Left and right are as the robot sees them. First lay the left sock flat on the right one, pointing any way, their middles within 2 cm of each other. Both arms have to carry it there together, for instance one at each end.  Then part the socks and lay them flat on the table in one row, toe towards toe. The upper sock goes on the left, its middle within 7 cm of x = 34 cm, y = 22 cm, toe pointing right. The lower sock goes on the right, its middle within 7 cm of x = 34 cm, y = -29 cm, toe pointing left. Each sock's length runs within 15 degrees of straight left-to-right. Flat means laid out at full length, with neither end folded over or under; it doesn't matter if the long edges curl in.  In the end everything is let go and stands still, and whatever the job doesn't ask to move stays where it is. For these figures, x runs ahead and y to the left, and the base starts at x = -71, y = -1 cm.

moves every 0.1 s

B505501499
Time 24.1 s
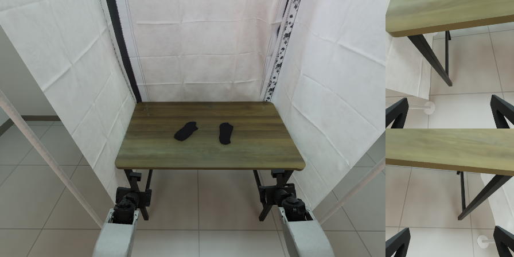C542 R588688358508562578599487501089e580657208 L442692356491564576599516498089e451657206 E500542

R498500499 L498497502 B510501500
R498501499 L498496503 B515502500
R498500500 L499497502 B518502500
R498500500 L499498501 B520503500
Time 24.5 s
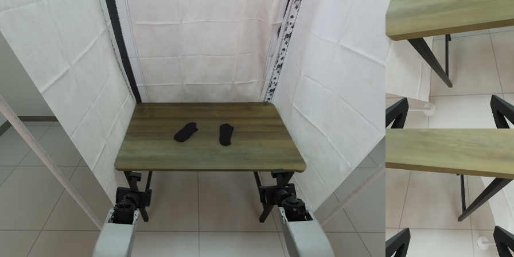C542 R587687359508562578599487501089e578656209 L440691357490564576599516498089e449655207 E500542

R498500500 B520503500
B520503500
B520503500
B520503500
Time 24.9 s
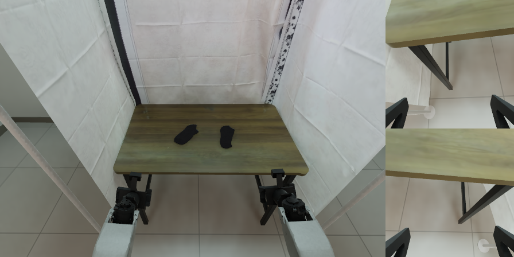C542 R585687361508562578599487500089e576656210 L438691360491564576599516498089e447656210 E500542

B520503500
B520503500
B520503500
B520503500
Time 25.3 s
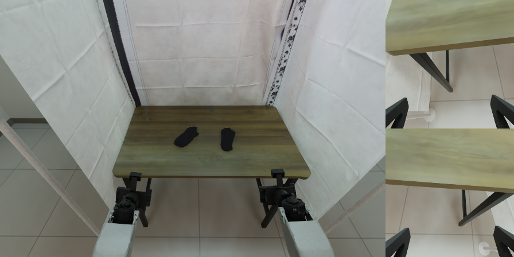C542 R586686363508562578599487501089e578655212 L439690360490564576599516499089e449655210 E500542

B520503500
B520503500
B520504500
B520504500
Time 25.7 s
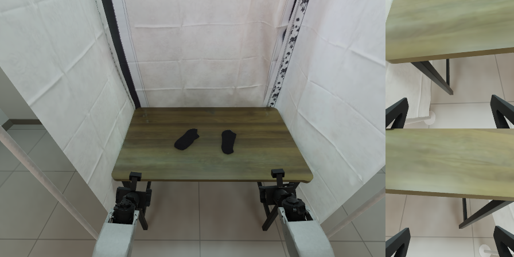C542 R587687363508562578599487501089e578656212 L440691361491564576599516498089e449656211 E500542

B519504500
B519503500
B519503500
B520503500
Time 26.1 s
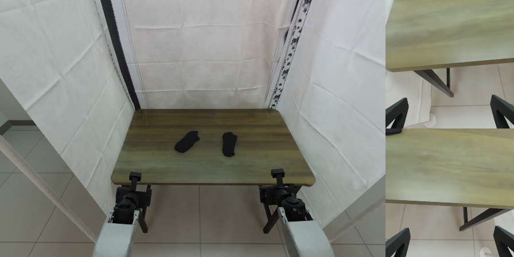C542 R589687361509562578599487499089e578656211 L442691362492564576599516497089e449656211 E500542

B520503500
B520503500
B520503500
B520503500
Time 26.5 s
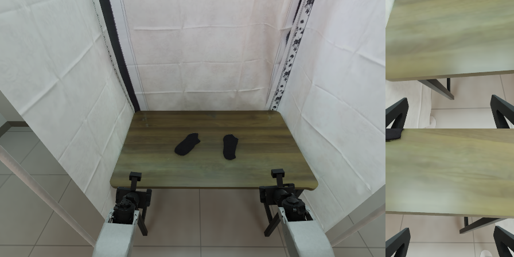C542 R587683359508562578599487501089e578652208 L440687357491564576599516498089e449652207 E500542

B520503499
B520503500
B520503500
B520503500
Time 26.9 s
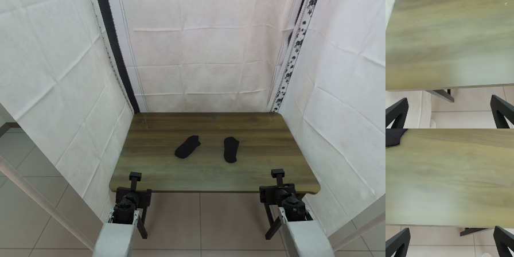C542 R586686361508562578599487500089e577655211 L439690360491564576599516498089e448655209 E500542

B520503500
B520503500
B520503500
B520503500
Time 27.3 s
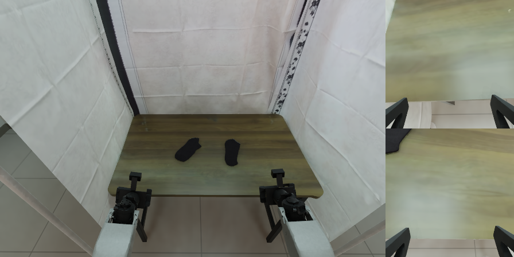C542 R588687362507562578599487502089e581656211 L441691359490564576599516499089e452656209 E500542

B520504500
B520504500
B520504500
B520503500
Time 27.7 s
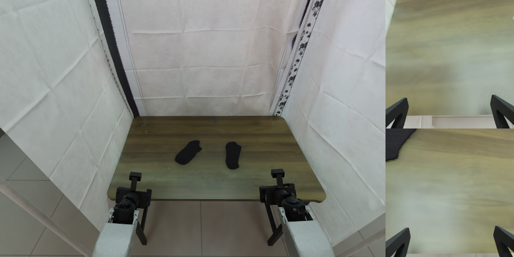C542 R583687362508562578599487501089e574656212 L436691360491564576599516498089e446655210 E500542

B520503500
B519503500
B519503500
B519503500
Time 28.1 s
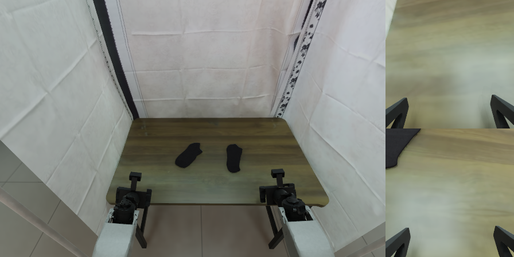C542 R587688361508562578599487500089e577657210 L440692360491564576599516498089e448657210 E500542

B520503500
B520503500
B520503500
B520503500
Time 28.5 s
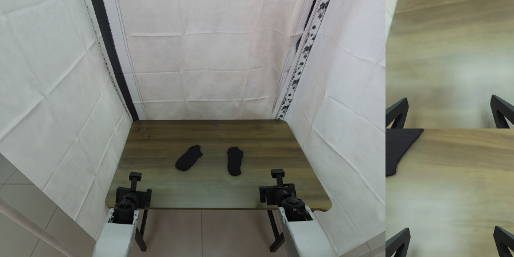C542 R586687361508562578599487500089e577656211 L440691360491564576599516498089e448655210 E500542

B520503500
B520503500
B520503500
B520503500
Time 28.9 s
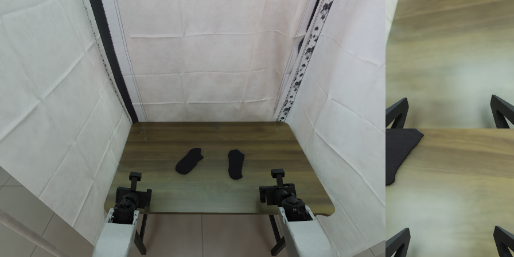C542 R582686366507562578599487502089e576655216 L436690363490564576599516500089e447654213 E500542

B520504500
B520504500
B520504500
B520503500
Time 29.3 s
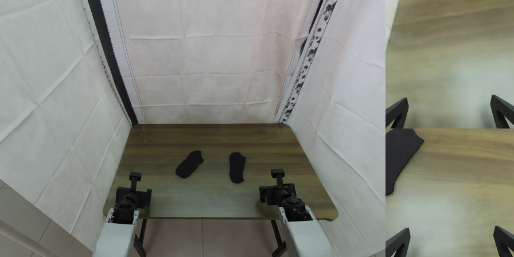C542 R586690362508562578599487501089e577659211 L439694360491564576599516498089e448659210 E500542

B520503500
B520503500
B520503500
B520503500
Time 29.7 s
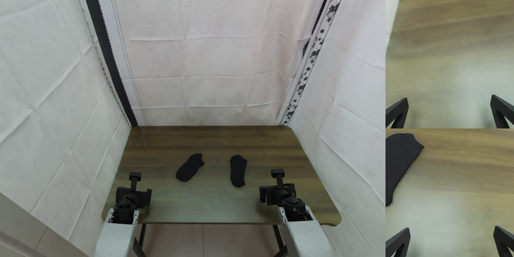C541 R586687364508562578599487501089e577656214 L439691363491564576599516498089e448656212 E500542

B520503500
B519503500
B519503500
B519503500
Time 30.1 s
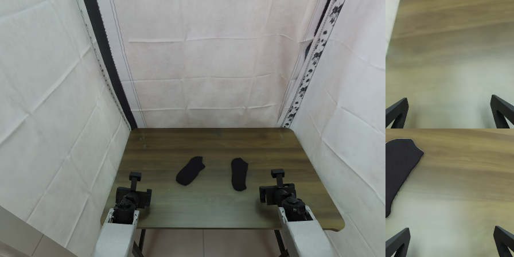C543 R587687361508562578599487501089e579656210 L441691358490564576599516499089e450656208 E500542

B520503499
B520503500
B520503500
B520503500
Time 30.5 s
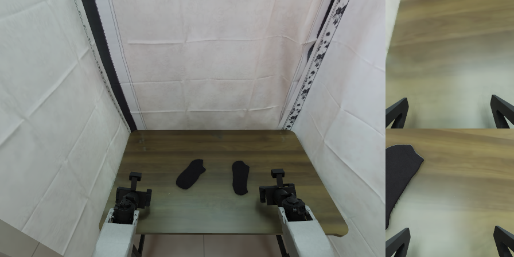C543 R587688361509562578599487499089e575657210 L440692362492564576599516497089e446657211 E500542

B520503500
B520504500
B520504500
B520504500
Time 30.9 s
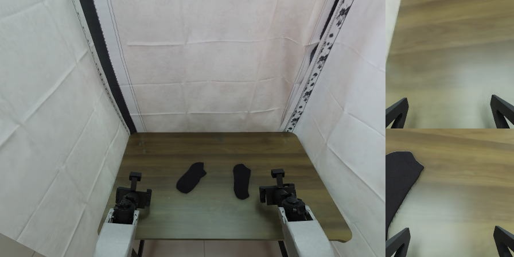C543 R585687359508562578599487501089e577656209 L438691357490564576599516499089e448656207 E500542

B520503500
B520503500
B520503500
B520503500
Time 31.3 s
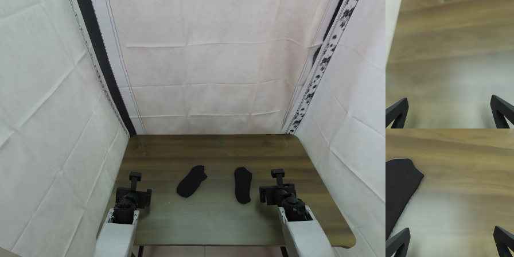C542 R583687362508562578599487501089e574656211 L436691360491564576599516498089e446656209 E500542

B520503500
B520503500
B520503500
B520503500
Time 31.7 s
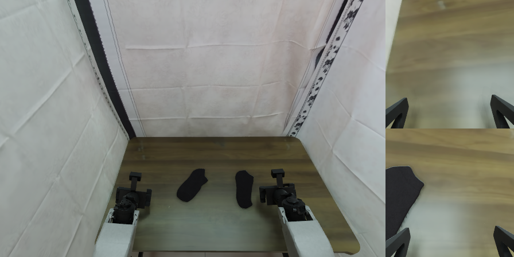C542 R588684366508562578599487500089e578653215 L441688365491564576599516498089e449653215 E500542

B520503500
B520503500
B515503500
B510502500
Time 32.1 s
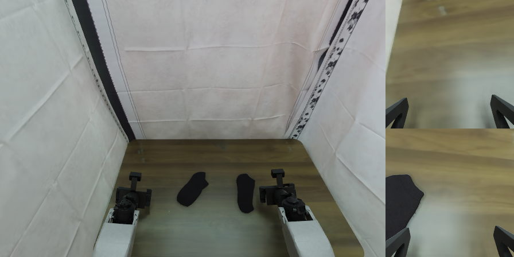C543 R588694360508562578599487500089e579663209 L441699358491564576599516498089e450663208 E500542

B505502500
hold
hold
E500567
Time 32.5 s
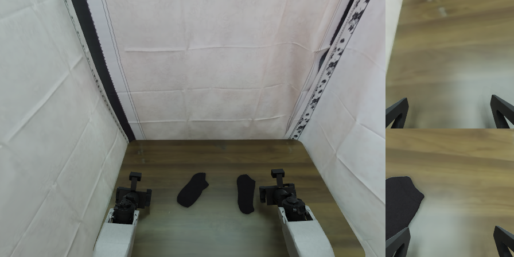C542 R586687361507562578599487501089e578656210 L439691358490564576599516499089e449655208 E500544

E500567
E500530
hold
hold
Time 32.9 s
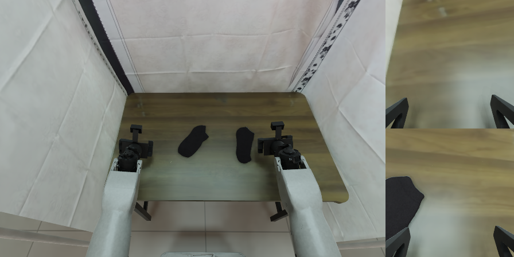C556 R586684359509562578599487500089e577653209 L440688359491564576599516498089e447652209 E500556

R486500498499496500500 L511499505500506499500
R472499497499493501500 L521498509499512499500
R461499495498490501492 L526497512499515499493
R463498495498491501492 L522494514499515500493
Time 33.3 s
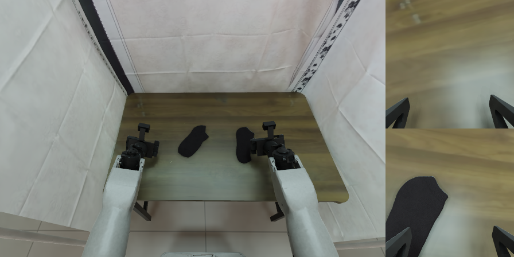C556 R575683359500564577599489509084e577652208 L449688361505566575597514482084e442651211 E500556

R474499496498493500495 L515495512500511500500
R475499496499493500496 L515496511500511500496
R470499496498492500495 L522497512499513499495
R470499496498492500500 L524498510498513499500
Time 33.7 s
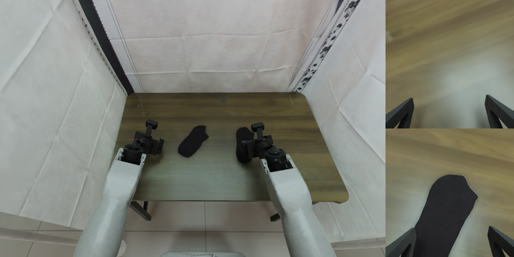C556 R563684356491566575597490520077e578652208 L459687364519567572593512464077e435650217 E500556

R469499497498492500495 L519494513499512499495
R468496498499491500495 L519494514500513499495
R471496498499492500500 L518496513500513500500
R471496498499492500495 L520496513499513500495
